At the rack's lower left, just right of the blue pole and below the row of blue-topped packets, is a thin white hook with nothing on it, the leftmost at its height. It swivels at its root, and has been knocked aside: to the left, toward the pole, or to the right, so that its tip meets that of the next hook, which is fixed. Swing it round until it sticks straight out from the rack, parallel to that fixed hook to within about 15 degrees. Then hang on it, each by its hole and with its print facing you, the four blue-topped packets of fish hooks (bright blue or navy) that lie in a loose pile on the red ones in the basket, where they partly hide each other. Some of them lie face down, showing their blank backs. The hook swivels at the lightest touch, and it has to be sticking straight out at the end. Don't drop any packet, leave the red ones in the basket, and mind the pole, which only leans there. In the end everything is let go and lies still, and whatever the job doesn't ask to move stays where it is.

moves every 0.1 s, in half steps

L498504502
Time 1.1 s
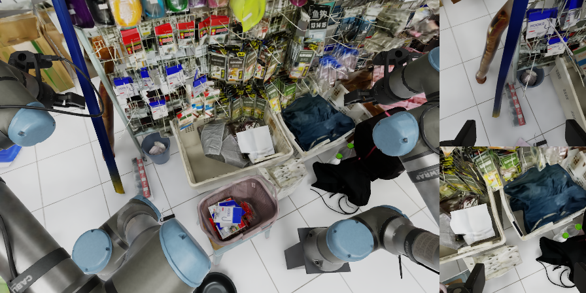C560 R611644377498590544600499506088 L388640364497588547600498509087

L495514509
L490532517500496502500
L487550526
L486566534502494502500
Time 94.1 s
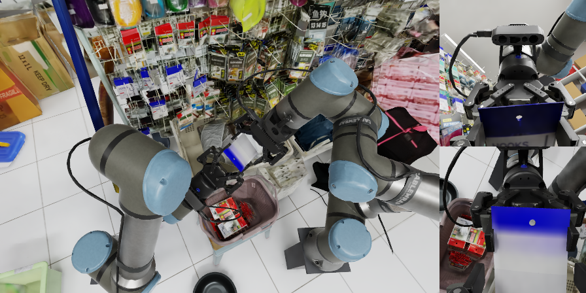C560 R517647332450587496432464564088 L516639327566432532568536436071

hold
hold
hold
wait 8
R511484505
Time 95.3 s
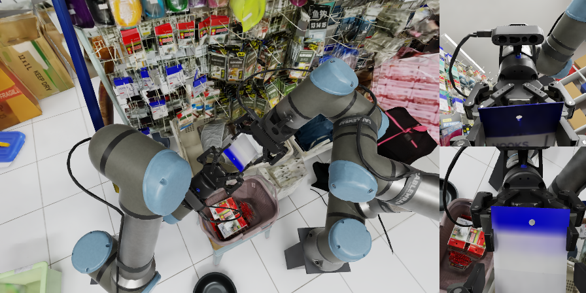C560 R518647332450586496432464564087 L516639327566432531568536436071

R540442515
R581390523
R617352520
R636346506
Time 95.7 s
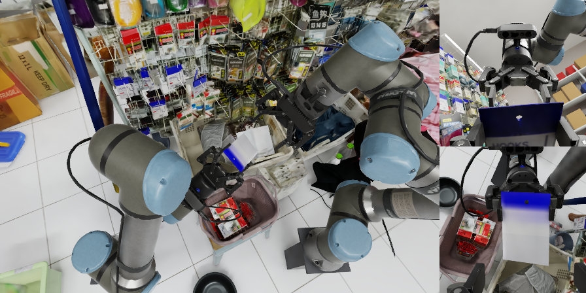C560 R533627335450587496432464564087 L516639327566432531568536436071

R628366493
R591410487
R543458491
R512488497
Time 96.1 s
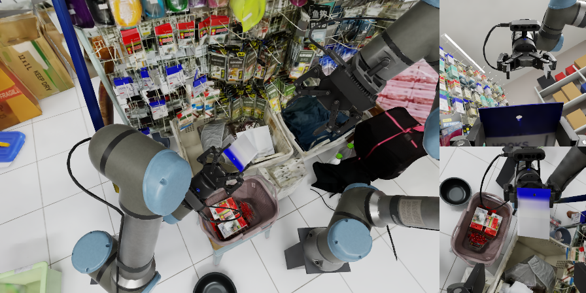C560 R547612334450586496432464564087 L516639327566432531568536436071

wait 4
L498504514496498500490
L488512550484492502490
L470530600464484502490
L447552649446472502490
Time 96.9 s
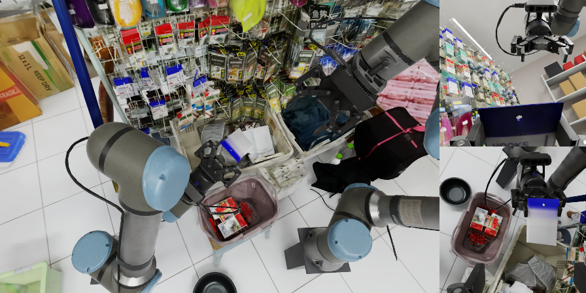C560 R547612334450586496432464564087 L513642339564438545572528436071

L419580683432462500490
L387612701421450499490
L350646697413442498490
L319672674411434498490
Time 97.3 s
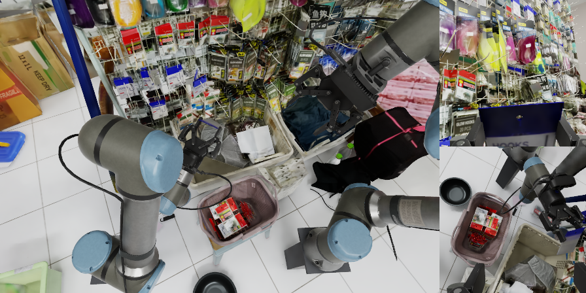C560 R547612334450586496432464564087 L491664374543472586590500456071

L291692639413428498490
L277698593417426500490
L272696545422426501490
L283682501430430504490
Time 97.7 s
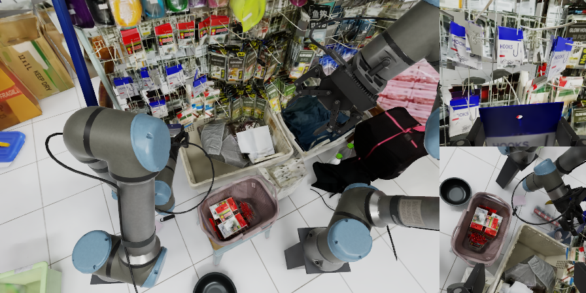C560 R547612334450586496432464564087 L451699389498522598599489504071

L307654468440436505490
L341624450450446506490
L383588449462460504490
L427552464476476503490
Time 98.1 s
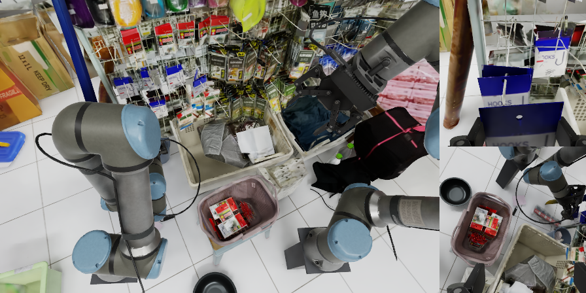C560 R547612334450586496432464564087 L424720381468548582593499537071

L470522483490490501490
L491506495
hold
hold
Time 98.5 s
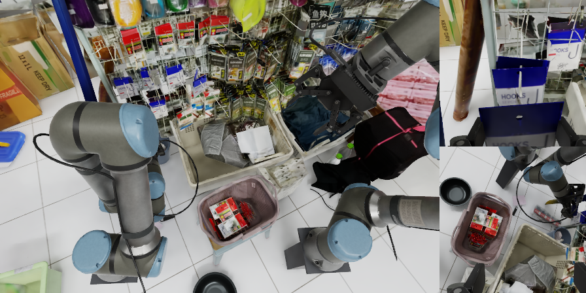C560 R547612334450586496432464564087 L421722380465550579592500540071

hold
L497500506
L495498513
L496496517
L498494514
L495496513
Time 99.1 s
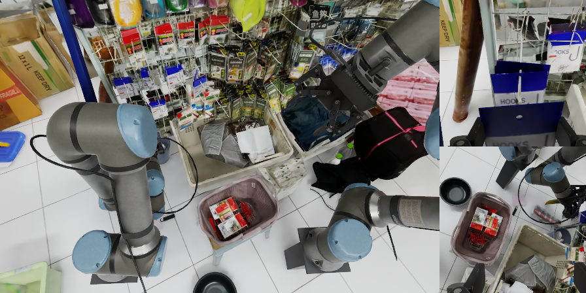C560 R547612334450586496432464564087 L421721382465550579592500540071

L495498513
L495500511
L497500510
L497500508
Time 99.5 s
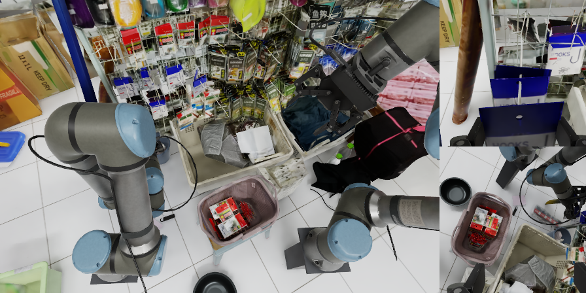C560 R547612334450586496432464564087 L420721384465550579592500540071

L497500508
L497500506
L497500506
L499500506
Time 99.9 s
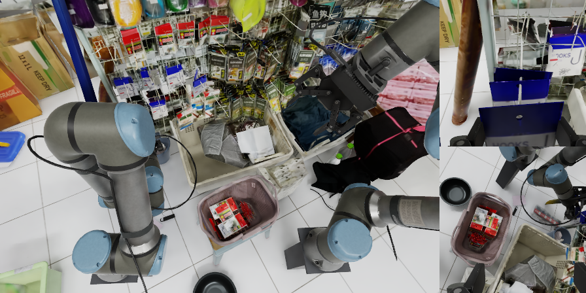C560 R547612334450586496432464564087 L419721385465550579592500540071

L499502506
L499502506
L497502506
L497500506
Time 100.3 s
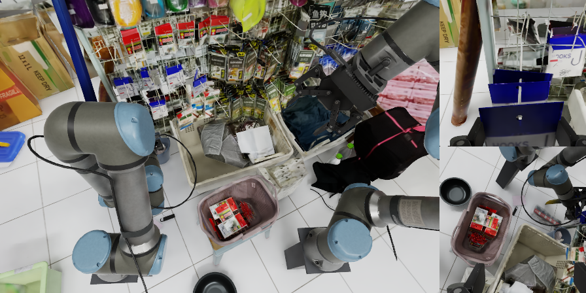C560 R547612334450586496432464564087 L419722386465550579592500540071

L497502506
L499502506
L499502506
L499500506
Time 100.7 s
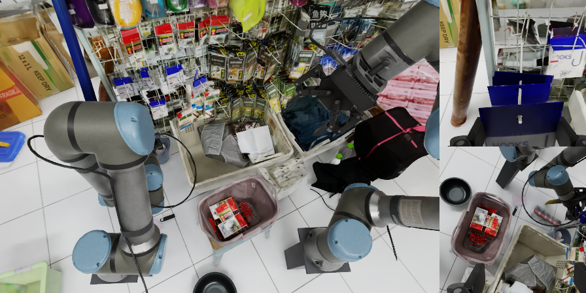C560 R547612334450586496432464564087 L419722387465550579592500540071

L497502506
L498500504
L498500504
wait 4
L497502508
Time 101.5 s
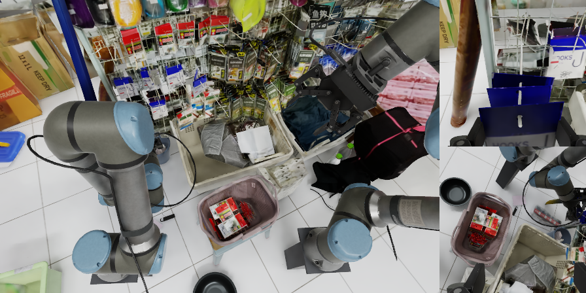C560 R547612334450586496432464564087 L418722388465550579592500540071

L494504515
L492506519
L492506519
L494504517
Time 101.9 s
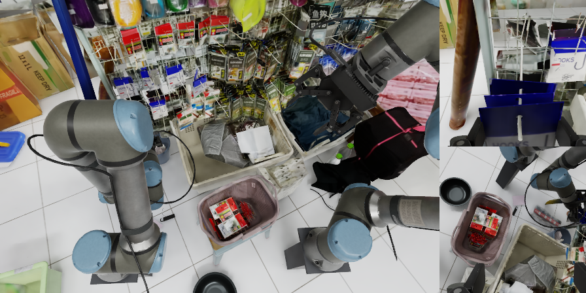C560 R547612334450586496432464564087 L417723391465550579592500540071

L494504517
L495502513
L495502511
L497502508
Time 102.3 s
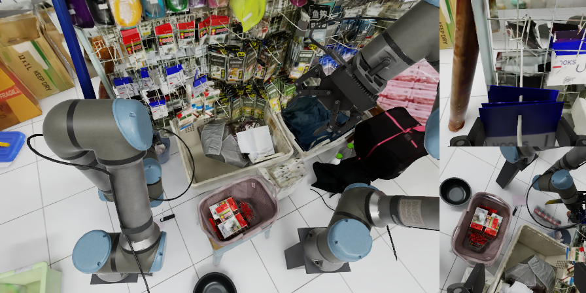C560 R547612334450586496432464564087 L416723393465550579592500540071

L497500508
L497500510
L495500509
L497500508
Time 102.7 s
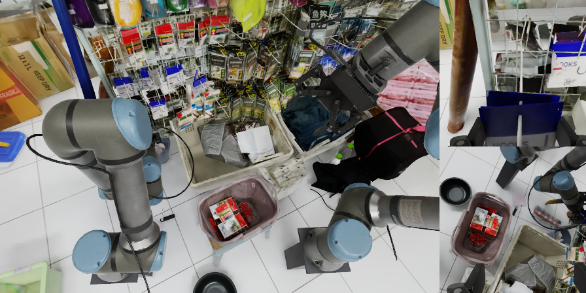C560 R547612334450586496432464564087 L416723395465550579592500540071

L497500506
L499500506
L497500506
L498500504
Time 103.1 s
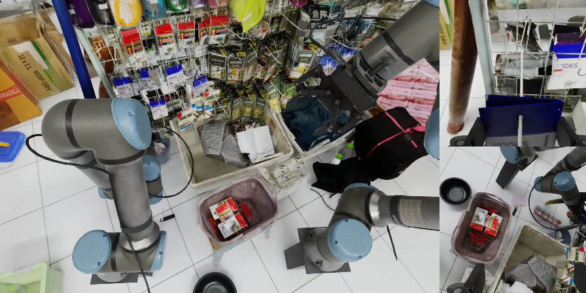C560 R547612334450586496432464564087 L415723396465550579592500540071

L498500502500500500516
L500500500500500500516
L500500500500500500516
L500500500500500500508
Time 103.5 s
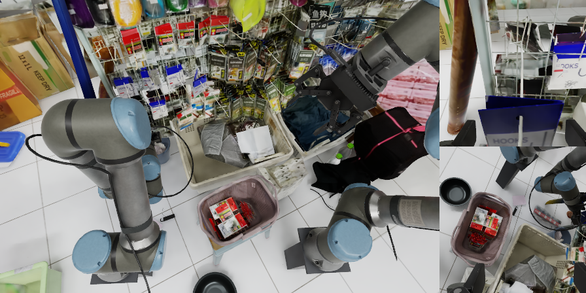C560 R547612334450586496432464564087 L415723396465550579592500540087

L500500500
hold
L500500500
L500500500
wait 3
L502492498
L503484494
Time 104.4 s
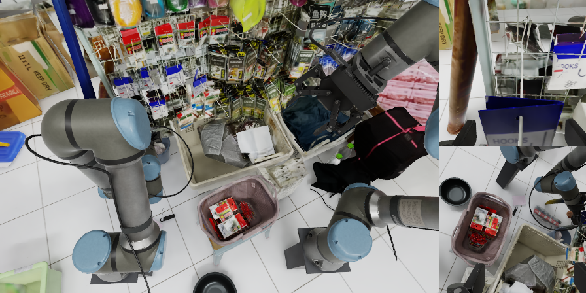C560 R547612334450586496432464564087 L415722396465550579592500540087

L503484494
L502492496
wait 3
L504498496
L509496487496500498500
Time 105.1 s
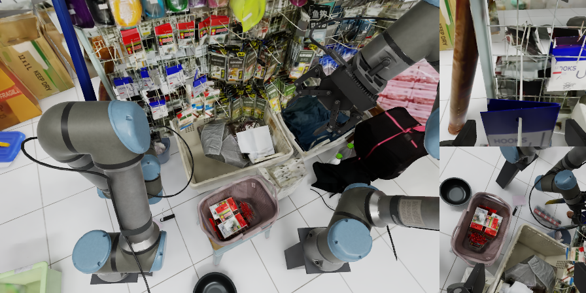C560 R547612334450586496432464564087 L416721395465551579592500540087

L517492476491498495500
L524486461487498491500
L530486446485498492500
L530488434483500492500
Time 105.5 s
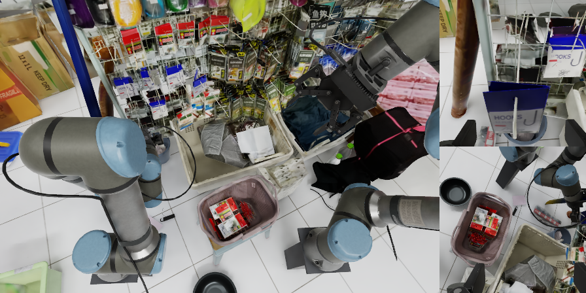C560 R547612334450586496432464564087 L419719389467557575591499541087

L531492424481500492500
L527496420481498490500
L525500419481498492500
L520504427485498494500
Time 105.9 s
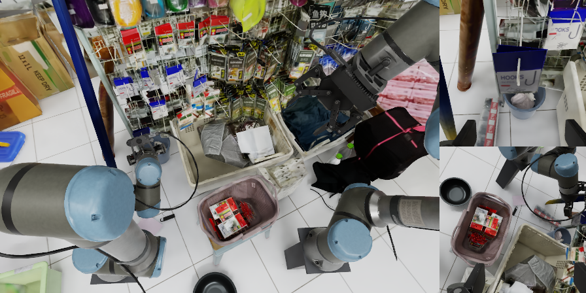C560 R547612334450586496432464564087 L424718375470568567591499542087

L515504440487498495500
L508504463494498497500
L504502483
L500502496
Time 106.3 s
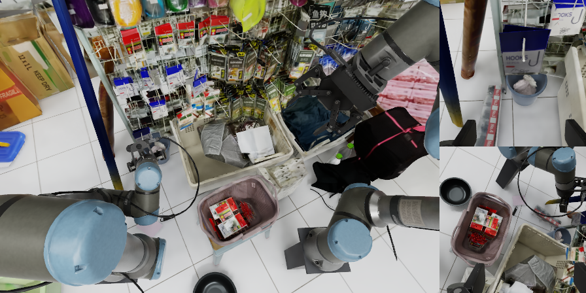C560 R547612334450586496432464564087 L426719367471572563590500543087

hold
hold
hold
hold
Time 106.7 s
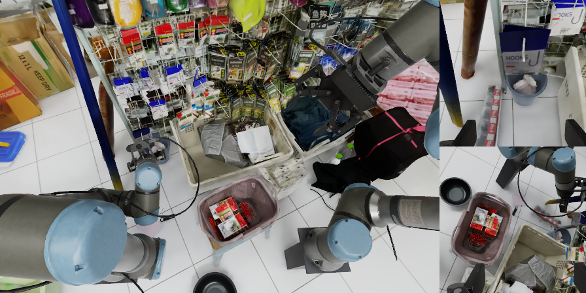C560 R547612334450586496432464564087 L426719367470572563590500543087

hold
hold
hold
hold
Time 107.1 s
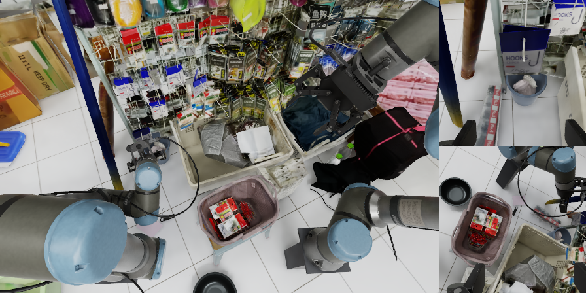C560 R547612334450586496432464564087 L426719367471572563590500543087

hold
hold
hold
hold
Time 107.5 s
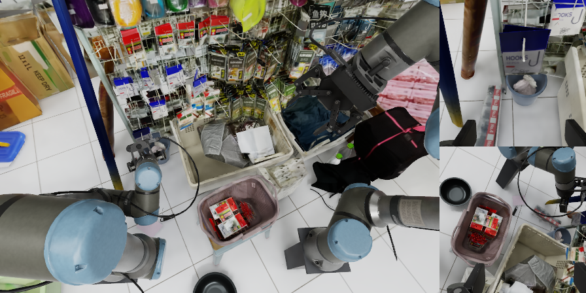C560 R547612334450586496432464564087 L426719367471572563590500543087

done
